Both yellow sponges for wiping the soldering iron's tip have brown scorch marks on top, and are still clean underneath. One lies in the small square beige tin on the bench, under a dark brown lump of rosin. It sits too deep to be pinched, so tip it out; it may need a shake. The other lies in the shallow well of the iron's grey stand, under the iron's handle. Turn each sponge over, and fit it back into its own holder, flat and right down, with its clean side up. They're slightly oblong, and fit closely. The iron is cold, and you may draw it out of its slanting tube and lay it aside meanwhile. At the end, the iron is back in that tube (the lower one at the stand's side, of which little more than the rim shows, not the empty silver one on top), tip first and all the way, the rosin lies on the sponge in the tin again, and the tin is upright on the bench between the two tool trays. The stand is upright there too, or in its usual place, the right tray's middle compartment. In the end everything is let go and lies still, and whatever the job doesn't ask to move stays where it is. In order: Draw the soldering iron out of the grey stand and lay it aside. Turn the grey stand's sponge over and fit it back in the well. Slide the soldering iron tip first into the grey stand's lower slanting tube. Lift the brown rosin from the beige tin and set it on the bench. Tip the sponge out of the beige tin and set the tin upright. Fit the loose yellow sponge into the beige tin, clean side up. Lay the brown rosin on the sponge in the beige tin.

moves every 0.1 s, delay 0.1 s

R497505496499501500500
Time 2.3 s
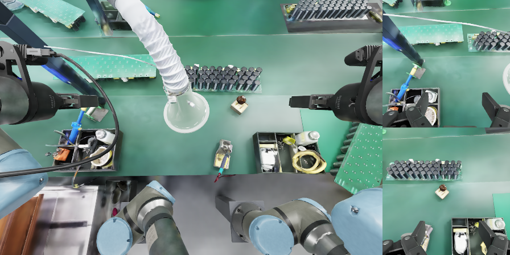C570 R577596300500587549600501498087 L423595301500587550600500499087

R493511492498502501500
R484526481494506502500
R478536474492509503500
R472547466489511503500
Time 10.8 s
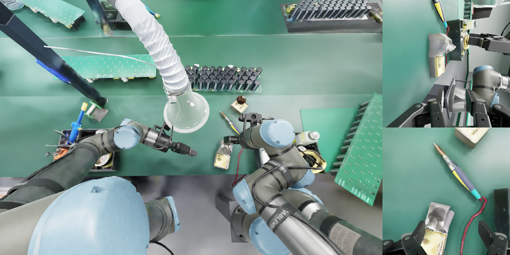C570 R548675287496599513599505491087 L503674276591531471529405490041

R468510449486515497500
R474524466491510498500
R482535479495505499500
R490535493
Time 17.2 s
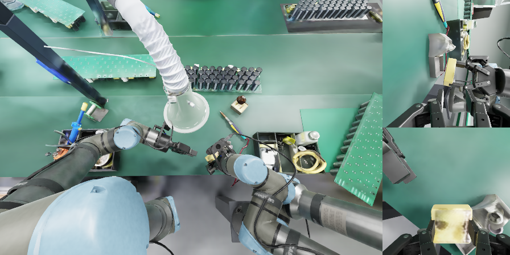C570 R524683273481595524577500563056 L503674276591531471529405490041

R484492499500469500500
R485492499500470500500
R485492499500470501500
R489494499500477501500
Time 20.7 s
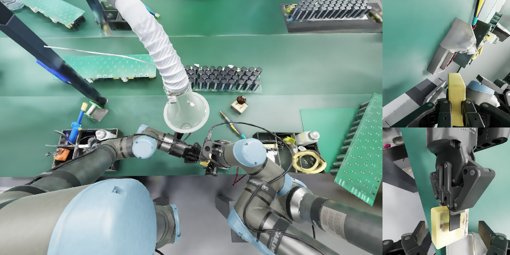C570 R516678272471595509531500595087 L518679271590531470543431558014

L500500501440479519500
L500500501440479519500
L500500500440480519500
L500500500441480519500
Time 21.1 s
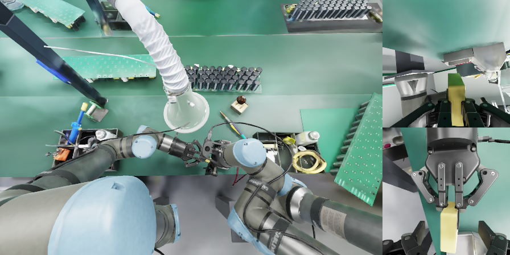C570 R516678272471595509531500595087 L518679272590531470530502595014

L500500500441480519500
L500500500441479519500
L500499501441479519500
L500499501442480518500
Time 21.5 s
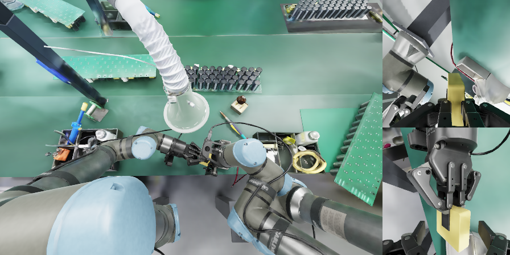C570 R516678272471595509531500595087 L518679271590531471498572569014

L500500501444481518500
L500500500456485514500
L500500500468489511500
L500500500485495505500
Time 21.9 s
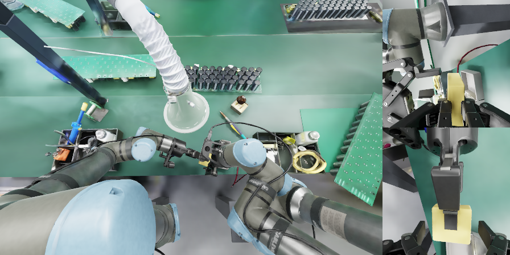C570 R516678272471595509531500595087 L518679271590531470472595515014

L500500501494497502500
hold
hold
hold
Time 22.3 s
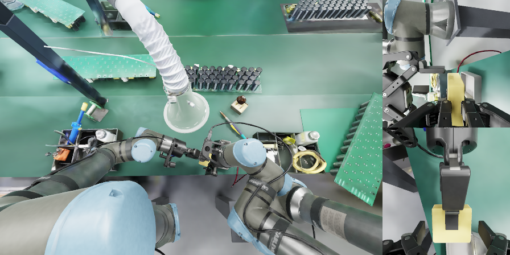C570 R516678272471595509531500595087 L518679271590531471470595509014

hold
R500503500500500500489
R501506500500500500489
R501505501501500501471
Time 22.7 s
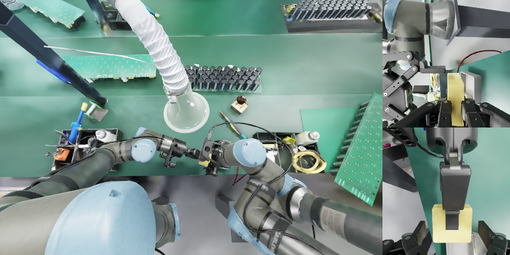C570 R516679272471595509531500595075 L518679271590531471470595509014

R500502501501500501481
R500499501500500500483
hold
hold
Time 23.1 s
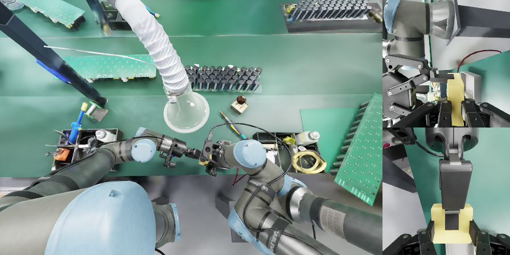C570 R516680272471595509531500595057 L518679272591531471470595509014

hold
hold
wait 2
L499500500500500500525
L499500500500500500525
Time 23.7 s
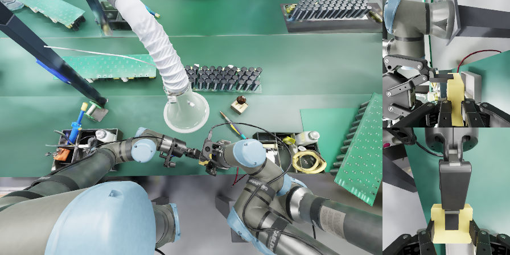C570 R516680272471595509531500595057 L518679272591531471470595509015

L492497502500501500524
L485495504500501500511
L468489511
L457486514
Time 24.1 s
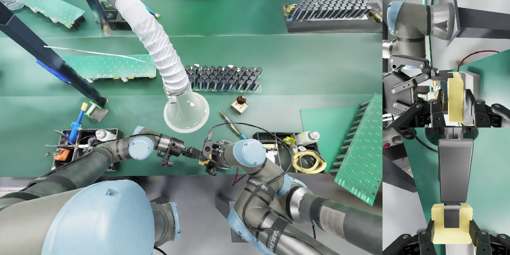C570 R516680272471595509531500595057 L514678272590531470471595509039

R502501499499504500500 L444484519
R504502499499509499500 L441486521
R508503498497519498500 L439487522
R511504497495525497500 L440488521
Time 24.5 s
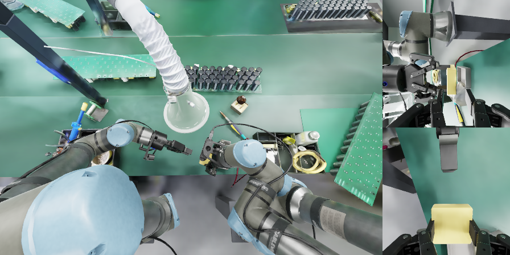C570 R517680272473596511540501592057 L492672280590531470470595509039

R514505496494530497500 L454491516
R514505497494530497500 L468494511
R514505497494530496500 L487498505
R514504497493530496500 L494499502
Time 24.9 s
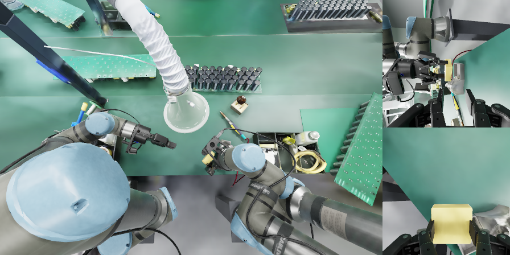C570 R522682271480597512568505573057 L480670285590531470470595509039

R514504497494530496500
R514504497494531497500
R514504497495531497500
R513504497494531497500
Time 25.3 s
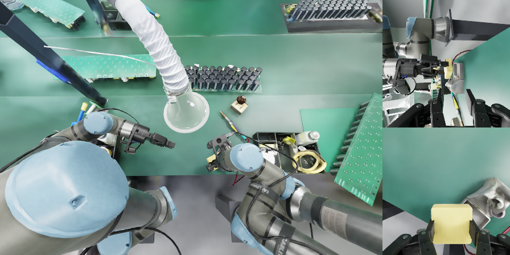C570 R527683270489599510591506542057 L479669285590531470471595509039

R513504497494530497500
R513504497494530497500
R514504496494530496500
R513504496494530496500
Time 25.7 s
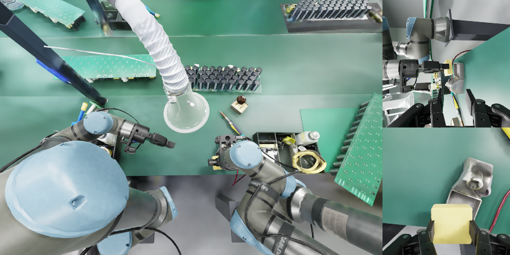C570 R532685269496600505600504504057 L479669285590531470471595510039

R510503497495523497500
R507502498497517498500
R504501500498508499500
R502500500499504500500
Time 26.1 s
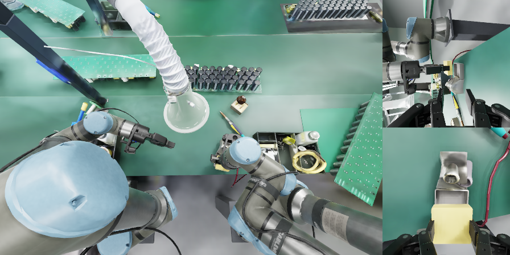C570 R535686267500600500597500477057 L479669285590531470471595510039

hold
hold
hold
hold
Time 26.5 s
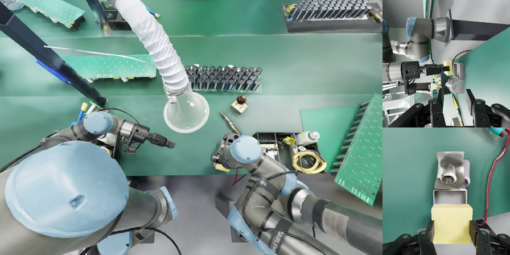C570 R536686268500600500597500475057 L479669285590531470471595510039

R501505504497499501500
R502510508494499501500
R502515511493499502500
R501517510494500501500
R501517506496500501500
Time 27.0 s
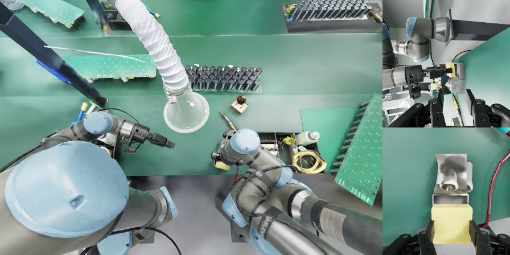C570 R536690271498600492597500476057 L479669285590531470471595510039

R500516503
R501510503
R502506505501500500500
R502503504505500499500
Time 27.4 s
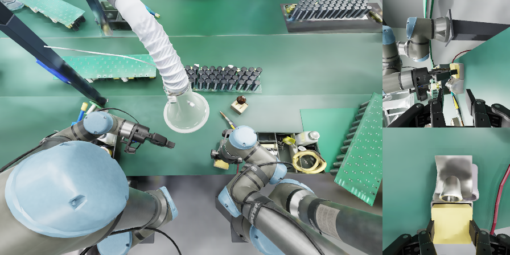C570 R537695272498600490597499476057 L479669285590531470471595510039

R500504502508500498500
R500505499509500498500
R499504500508500498500
R500502500505500499516
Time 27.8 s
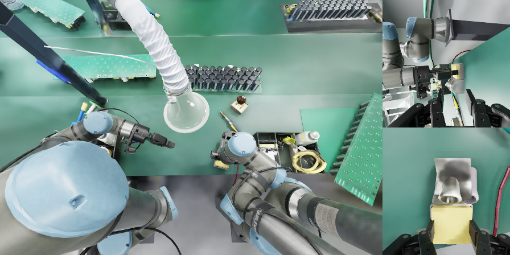C570 R537696272500600500597500476057 L479669285590531470471595510039

R500501500502500499516
R500500500500500500515
hold
hold
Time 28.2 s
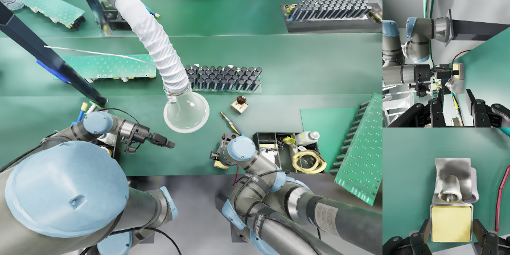C570 R537696272501600502597499476073 L479669285590531470471595510039

hold
R500493500
R501486500
R502469500
R503459500
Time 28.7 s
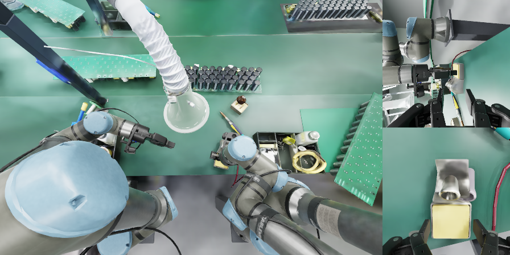C570 R537692272501600502597499476073 L479669285590531470471595510039

R510457511504493502472
R518465521507487504472
R530476536512477506474
R535481543514473506490
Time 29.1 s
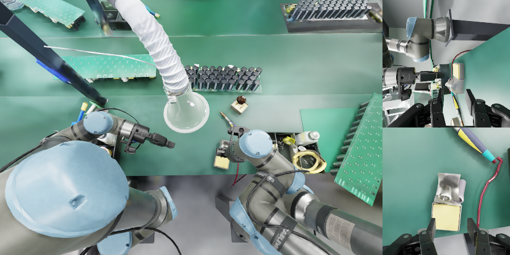C570 R543678278496600509599505490045 L479669285590531470471595510039

R535490550517469506500
R531497551517470505500
R525506554519469503500
R522512554520469502500
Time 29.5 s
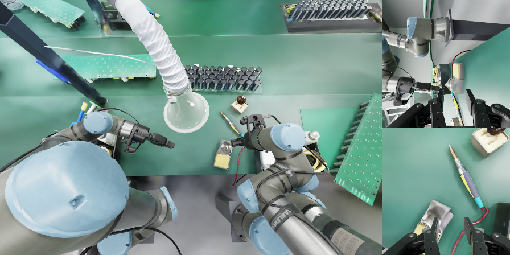C570 R554676297483595527595509530045 L479669285590531470471595510039

R518517551520471501500
R516520546518474502500
R508521529511485501500
R503521515505493501500
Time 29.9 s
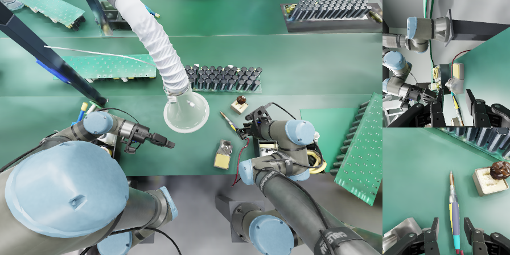C570 R560682312471587539581501558045 L479669285590531470471595510039

R499513503
R500506501
hold
hold
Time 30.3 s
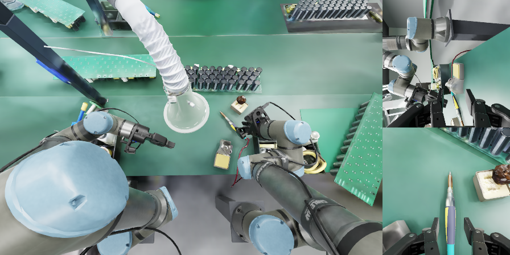C570 R560686315469586540579500561045 L479669285590531470471595510039

R500507501
R499513502
R498522503
R497526503
R498524502
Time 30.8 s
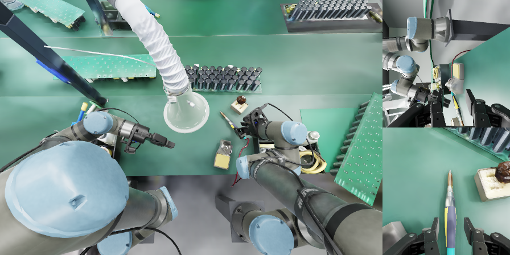C570 R559691316469586540579500561045 L479669285590531470471595510039

R498519501
R499513501
R499513501
R500508501499501499460
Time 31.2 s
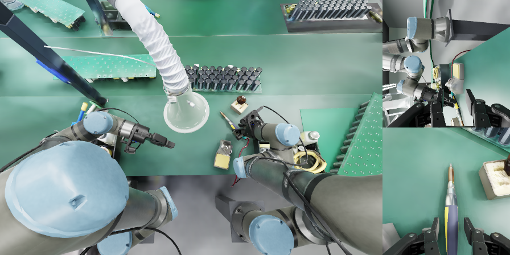C570 R558698316469586540579500561045 L479669285590531470471595510039

R500504500499501499460
R500500500500501500460
R500499500500500500472
R500500500500500500477
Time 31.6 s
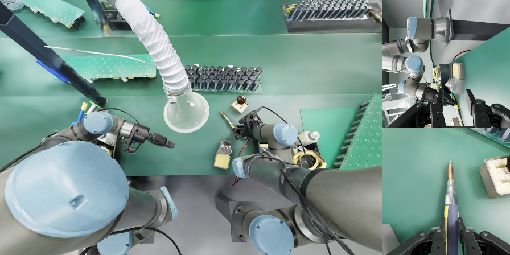C570 R558699316470587540580500560022 L479669285590531470471595510039

R500500500500500500478
R500500501501500500478
hold
hold
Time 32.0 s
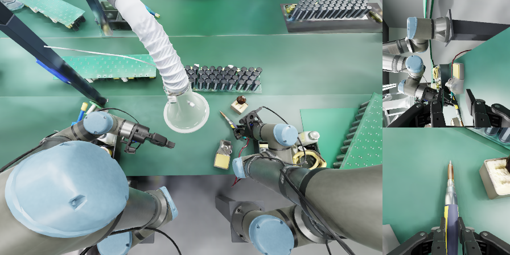C570 R558699316470586540580500560022 L479669285590531470471595510039

hold
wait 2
R500492500499501500490
R500484500499502500490
R500471494497510499490
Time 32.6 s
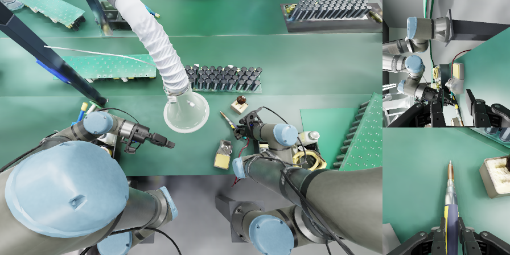C570 R559698316471587540580500560022 L479669285590531470471595510039

R501465487495516498490
R502462472491528496490
R503464462488534496490
R501467453486538496490
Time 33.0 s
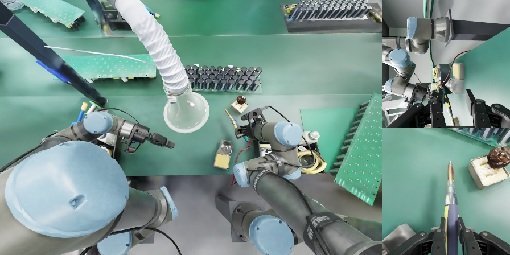C570 R559685307486592537594501533022 L479669285590531470471595510039

R499469452485536497490
R492473448485532498490
R488476444485528500490
R482480440485524502490
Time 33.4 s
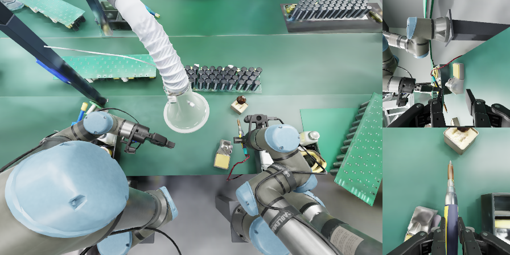C570 R557675288501598520600501491022 L479669285590531470471595510039

R480481440485523503490
R473486443486521503490
R470489445487519504490
R465493449488517505490
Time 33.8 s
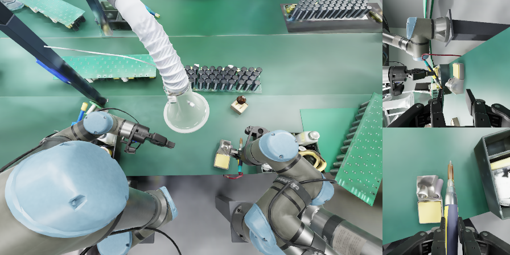C570 R548670267501600502594500465022 L479669285590531470471595510039

R465493451489516505490
R464497472492512503490
R466500490494508502490
R471502507497504502490
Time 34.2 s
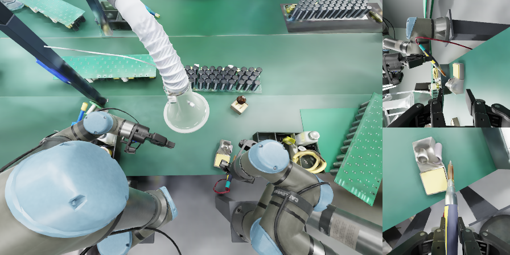C570 R536669255495599491587500450022 L479669285590531470471595510039

R477501510498502502490
R488500508
R495500504
hold
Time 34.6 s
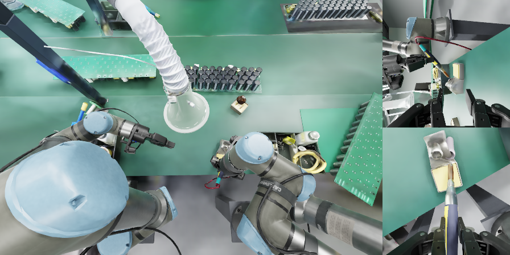C570 R530669257494599489586500449022 L479669285590531470471595510039

hold
hold
R501503504
R503506509
R506510512
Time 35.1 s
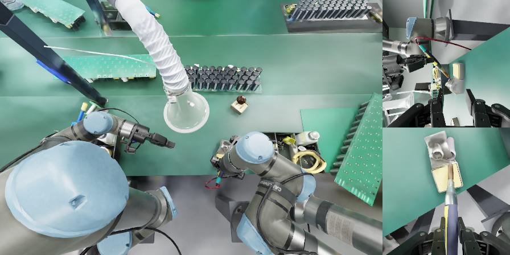C570 R530670259493599489586500449022 L479669285590531470471595510039

R508512513
R508512512
R508512512
R507510511
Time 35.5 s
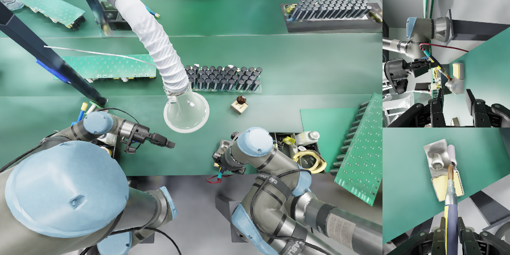C570 R533673263493599489586500449022 L479669285590531470471595510039

R506510510
R506508509
R506509509
R506508509
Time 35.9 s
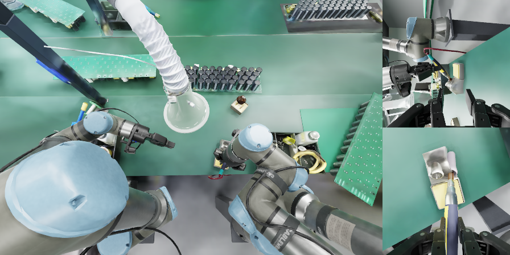C570 R535677267493599489586500449022 L479669285590531470471595510039

R505508508
R503504505500501499524
R502502502500501499524
R500500500500501500524
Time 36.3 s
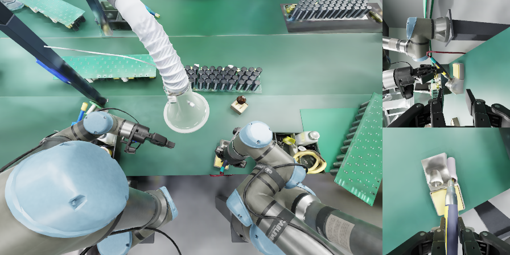C570 R536679269494599489585500448031 L479669285590531470471595510039

R500500500500500500515
hold
hold
hold
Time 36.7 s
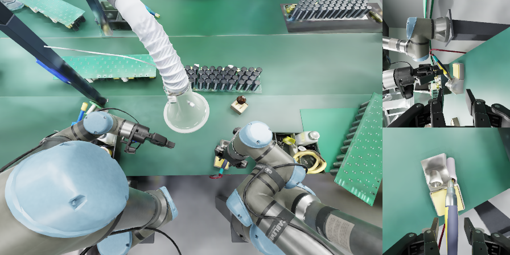C570 R536679269494599489585500448046 L479669285590531470471595510039

hold
R501490501500499501500
R501481503
R507471515504493503540
R513469525507487503540
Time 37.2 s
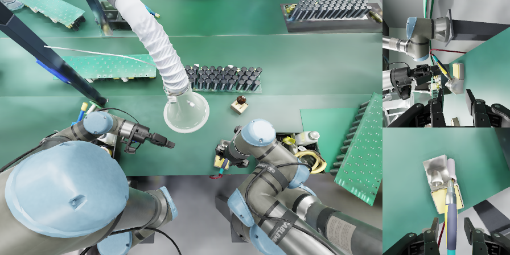C570 R537675270493599489586501449047 L479669285590531470471595510039

R526478546513476506540
R533490559516470508527
R538499569519466509515
R537499568519466509500
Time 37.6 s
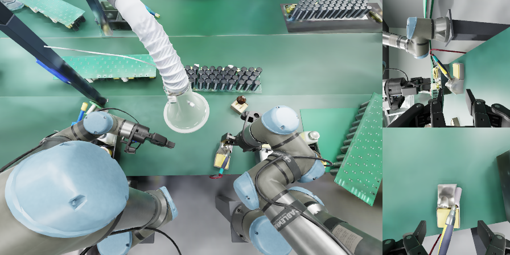C570 R546668286486599503597514478086 L479669285590531470471595510039

R534501568519468506500
R532504567519470505500
R526508566520472502500
R525511565520473502500
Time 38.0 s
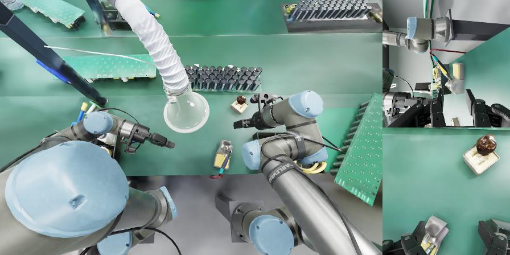C570 R560669314473594520594521527087 L479669285590531470471595510039

R522513565520475500500
R522513565520475500500
R520512563520476500500
R521512561519476500500
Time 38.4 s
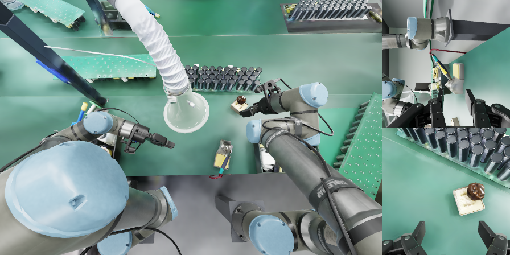C570 R567674337464587533580510560087 L479669285590531470471595510039

R516509546514483500500
R511507532510488500500
R504502514505495500500
R502501506502498500500
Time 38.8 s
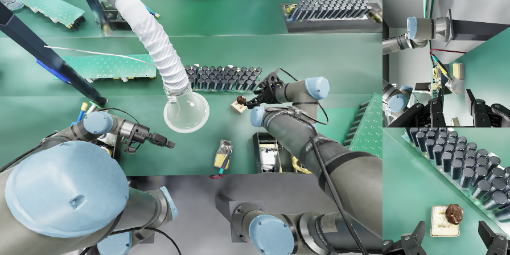C570 R572677351458582539568500573087 L479669285590531470471595510039

hold
hold
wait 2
R499505502500500500489
R498511505500500500488
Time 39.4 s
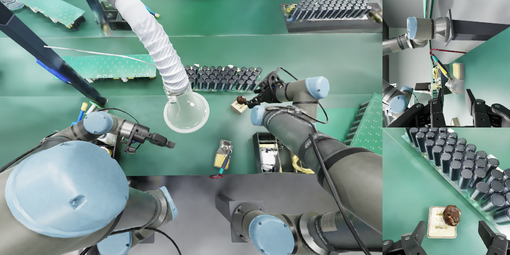C570 R572677351458582539568500573086 L479669285590531470471595510039

R495521508500500500489
R493527511
R492528510
R492524510
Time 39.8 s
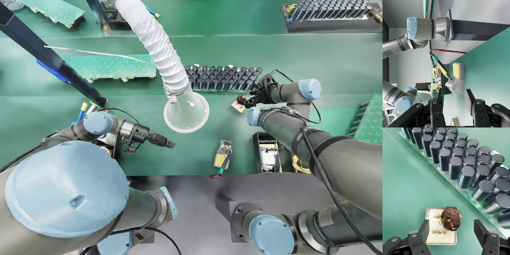C570 R570684354458582539568500573075 L479669285590531470471595510039

R493519507
R493516507
R496509503500500500460
R498504502500500500460
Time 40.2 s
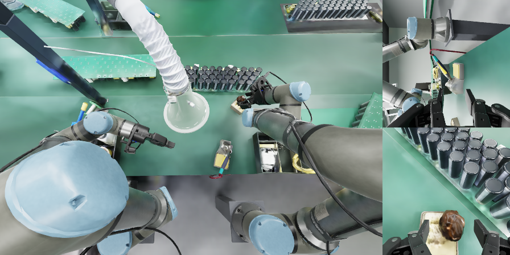C570 R568691356458582539568500573074 L479669285590531470471595510039

R500500500500500500460
R500500500500500500460
R500501500500500500460
R500501500500500500460
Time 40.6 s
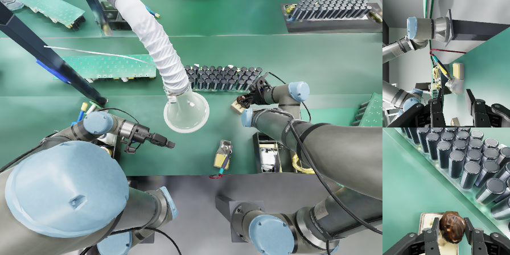C570 R567691356458582539568500573044 L479669285590531470471595510039

R500500500500500500460
R500500500
R495493500
R490485500
R472485501
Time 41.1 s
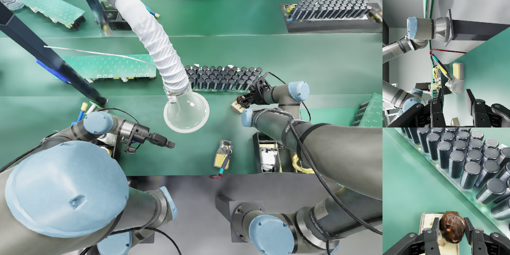C570 R566690356458582539568500573044 L479669285590531470471595510039

R458491501
R444499500
R442501500
R450507500
